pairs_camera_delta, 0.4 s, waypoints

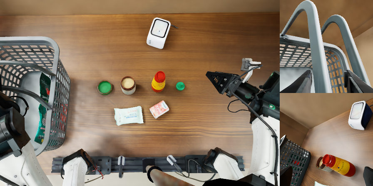R 260 -63 704, -71 -55 45, 58 -8 81, 90. L -419 -19 505, -78 -31 54, 18 -94 -29, 36. Camera 908, 0 -31 -95

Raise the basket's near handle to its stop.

R: position x=+0 y=+0 z=+0 grip=-1 | L: position x=-4 y=-5 z=-8 rotation rx=+0.5 ry=-2.4 rz=-2.1 grip=+1
